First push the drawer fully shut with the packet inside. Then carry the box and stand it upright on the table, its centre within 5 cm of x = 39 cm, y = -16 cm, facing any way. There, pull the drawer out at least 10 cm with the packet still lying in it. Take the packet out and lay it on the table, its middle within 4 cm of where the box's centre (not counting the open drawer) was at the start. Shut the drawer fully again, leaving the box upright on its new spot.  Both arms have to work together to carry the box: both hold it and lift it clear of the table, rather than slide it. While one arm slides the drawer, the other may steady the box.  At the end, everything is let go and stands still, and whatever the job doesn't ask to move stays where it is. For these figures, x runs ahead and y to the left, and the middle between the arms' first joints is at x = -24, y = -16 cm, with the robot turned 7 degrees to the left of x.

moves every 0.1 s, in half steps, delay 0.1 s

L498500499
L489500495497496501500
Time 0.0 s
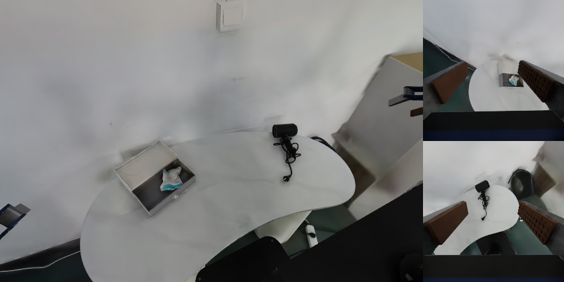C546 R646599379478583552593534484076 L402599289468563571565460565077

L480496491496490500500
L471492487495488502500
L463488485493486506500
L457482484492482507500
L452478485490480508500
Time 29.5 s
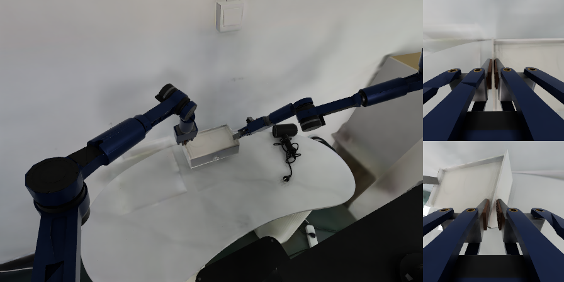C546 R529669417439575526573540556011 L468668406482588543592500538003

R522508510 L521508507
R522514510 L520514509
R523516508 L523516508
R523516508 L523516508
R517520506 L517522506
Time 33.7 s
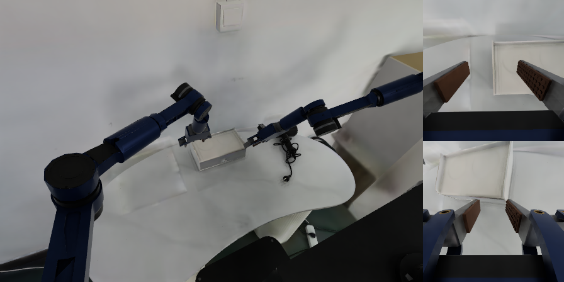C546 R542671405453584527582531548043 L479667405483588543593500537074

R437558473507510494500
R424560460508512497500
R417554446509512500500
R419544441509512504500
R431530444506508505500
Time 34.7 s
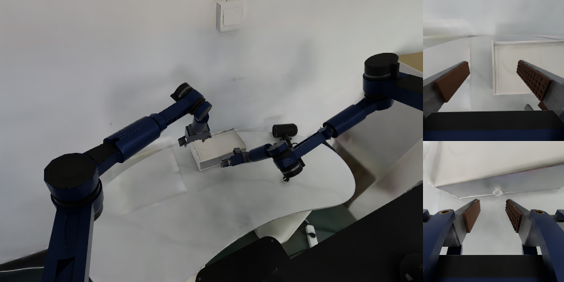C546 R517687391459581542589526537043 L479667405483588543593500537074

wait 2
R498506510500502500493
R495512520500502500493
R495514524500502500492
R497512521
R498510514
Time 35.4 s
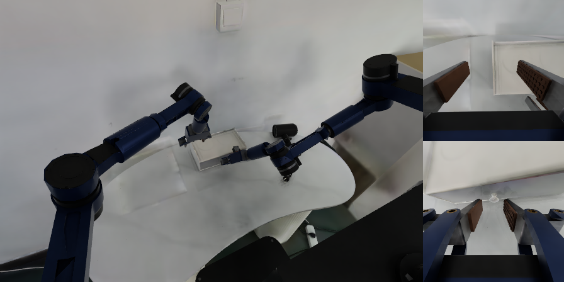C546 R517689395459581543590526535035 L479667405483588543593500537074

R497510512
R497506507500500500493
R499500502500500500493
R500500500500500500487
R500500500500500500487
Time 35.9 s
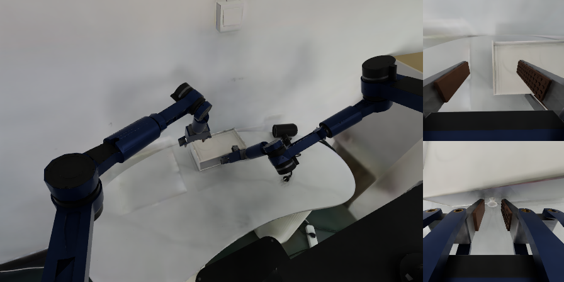C546 R516691397460581543590526535026 L479667405483588543593500537074

R500500500500500500487
R502500501500500500489
R500500500500500500493
R500500500500500500493
R505500489500500500493
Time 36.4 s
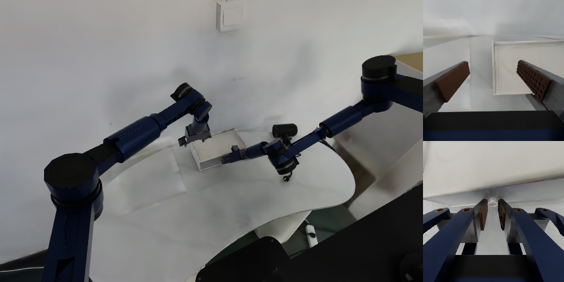C546 R516691397459581543590526535017 L479667405483588543593500537074

R510502478
R509502471
R510502474
R510502474
R510502474
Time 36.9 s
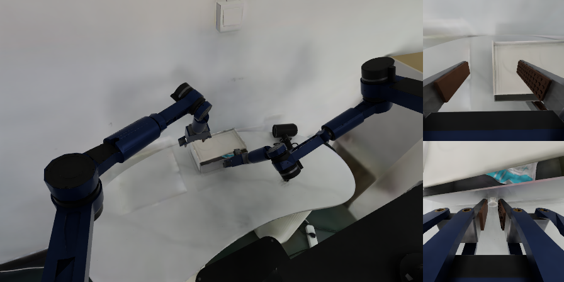C546 R518691393459581543590526535017 L479667405483588543593500537074

R508504477
R508504477
R509502476
R510502474
R511504472
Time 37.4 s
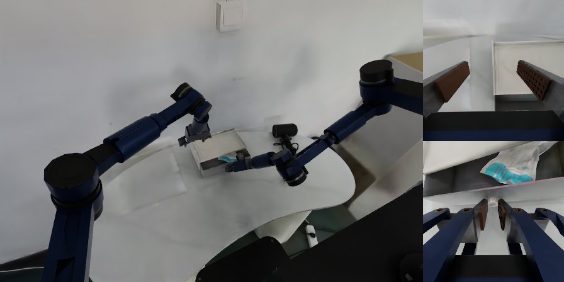C546 R520691386459580543590526535017 L479667405483588543593500537074

R511504472
R511502472
R507502479
R507502479
R510502474
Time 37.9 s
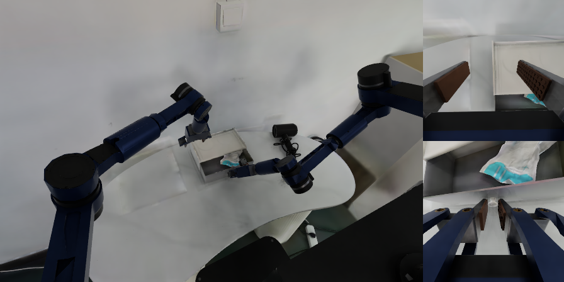C546 R522692380459581543590526535017 L479667405483588543593500537074

R511504472
R511504472
R511502472
R511502472
R507502479
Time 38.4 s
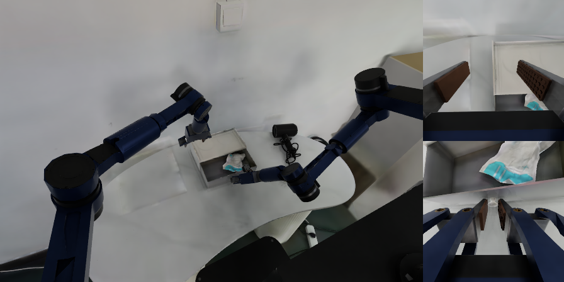C546 R525692373459581543590526535017 L479667405483588543593500537074

R505502485
R503502488
R503502493500500500517
R502500496500500500517
R500500500500500500514
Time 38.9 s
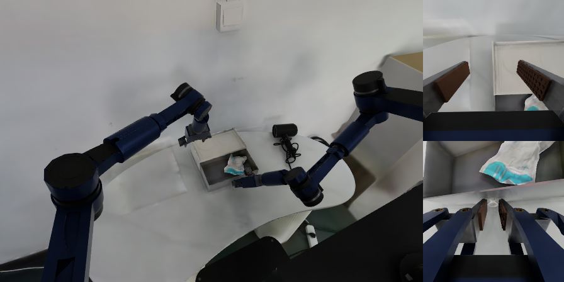C546 R527693370460581543590526535025 L479667405483588543593500537074

hold
hold
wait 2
R504496491500500500509
R508494482500500500509
R507494479500498500507
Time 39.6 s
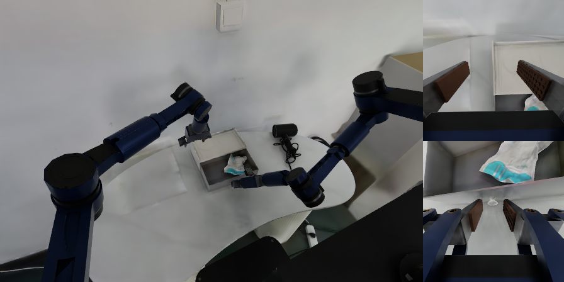C546 R527692368460581543590526535037 L479667405483588543593500537074

R506496483
R505498489
R506490487
R508480484
R507478481
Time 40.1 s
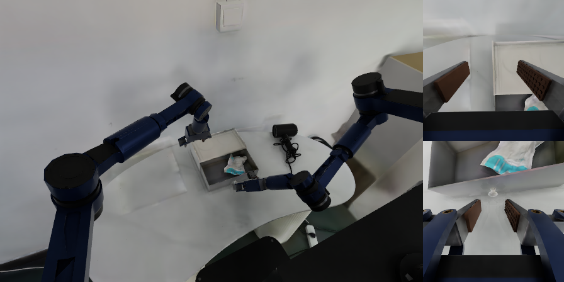C546 R529691365460581543590526536040 L479667405483588543593500537074

R505478485
R505478485
R503484488
R501494494
hold
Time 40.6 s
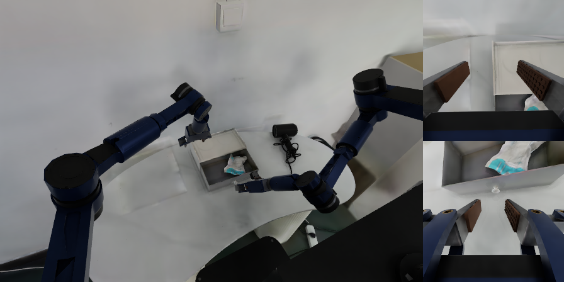C546 R531686361459581543590526536040 L479667405483588543593500537074

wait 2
L520504496498508499500
L576516482492524498500
L636528463485544500500
L676534447483558499500
L680532439484558497500
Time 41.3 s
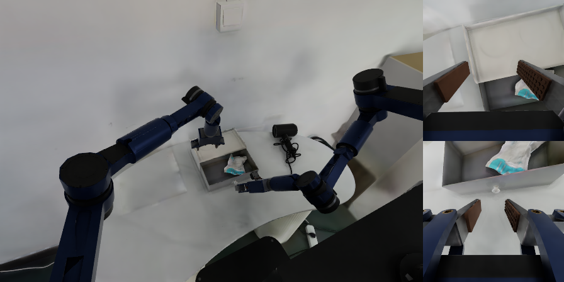C546 R531686360459581543590526536040 L499671399493592539599502513074

L653524440486550498500
L599514457492532498500
L541506482498512499500
L508502497
hold
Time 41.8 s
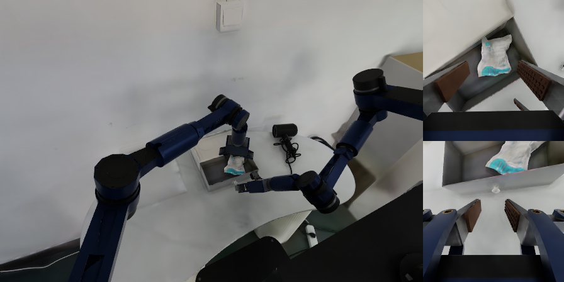C546 R531686360459581543590526536040 L525676389505595532598500483074

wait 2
L500510504
L502522510503498499500
L504526511
L504526511503496499500
L506526511
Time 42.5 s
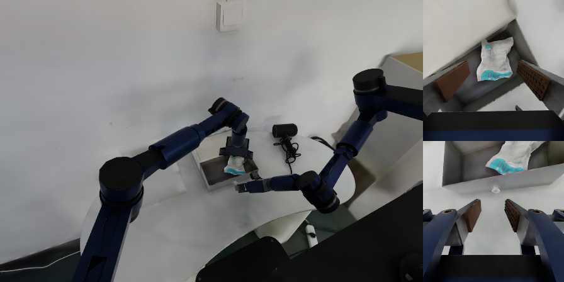C546 R531686360459581543590526536040 L526679391505594534599500484074

L503520508
L504520506
L503524508502498501500
L502528510
L502528510
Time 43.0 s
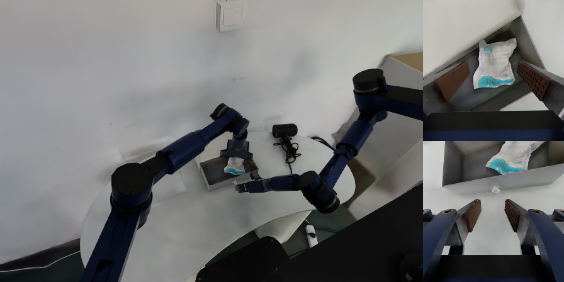C546 R531686360459581543590526536040 L526684394505593535599500486074

L503526508
L504520506
L502516505
L502516505
L502518505
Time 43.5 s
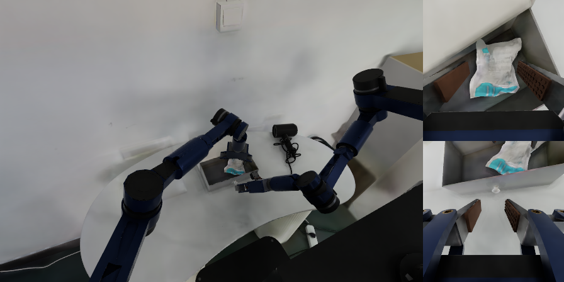C546 R531686360459581543590526536040 L527690397504593535599501486074

L502518505
L502518505
L504520506
L504512502501500498495
L501504498501500498495
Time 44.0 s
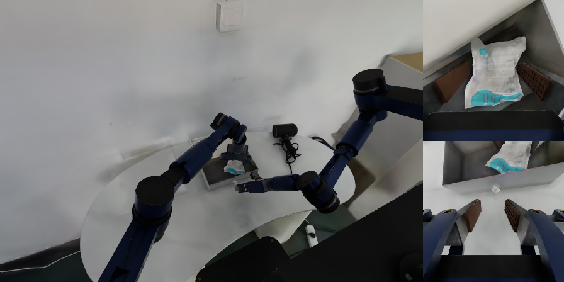C546 R531686360459581543590526536040 L528695398505593536599500486074

L497500501500500500495
L499500502500500500490
L500500500500500500490
L498500499499500502490
L500500500500500500490
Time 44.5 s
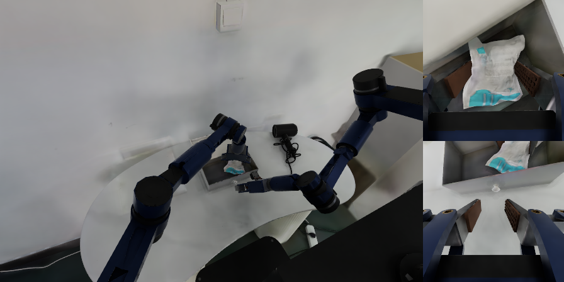C546 R531686360459581543590526536040 L527695398505593536599500486066

L503500499500500500495
L500500500500500500495
L502492492500492500495
L506484483500486500505
L507490490500494500500
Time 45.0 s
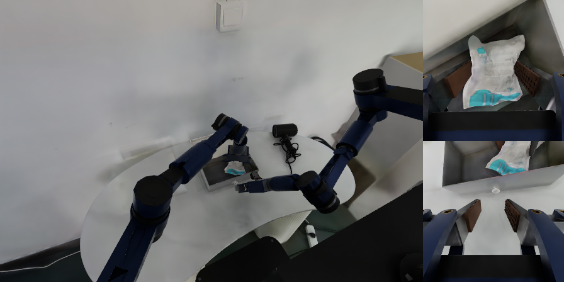C546 R531686360459581543590526536040 L528695397504593536599499489066

L503490493500488500500
L505488485500476500500
L507480490500486500500
L503474497
L502470501
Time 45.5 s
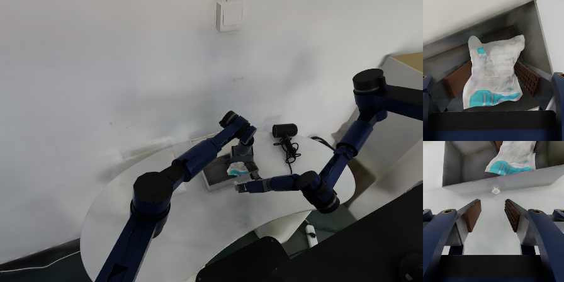C546 R531686360459581543590526536040 L529691394500594535600500502066

L499470502
L499472502
L500476500
L502474501
L501472503
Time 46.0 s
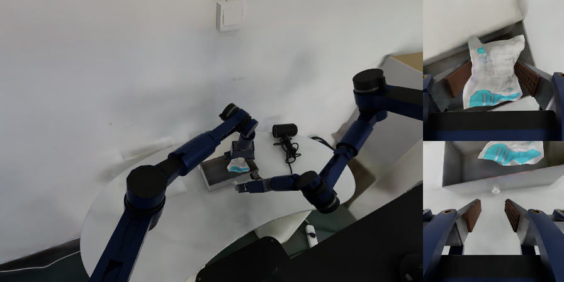C546 R531686360459581543590526536040 L529684394500594535600500502066

L499470502
L500470500
L500470500
L499474502
L499474502
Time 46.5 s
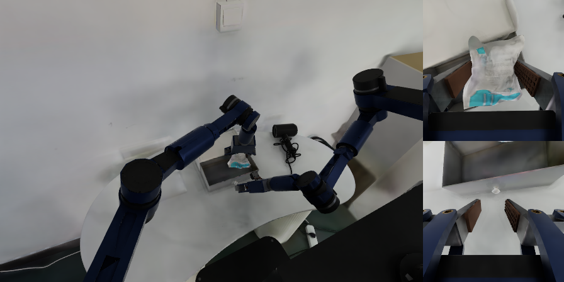C546 R531686360459581543590526536040 L529677394500594535600500502066

L502472501
L502470501
L500470500
L499470502
L501476503
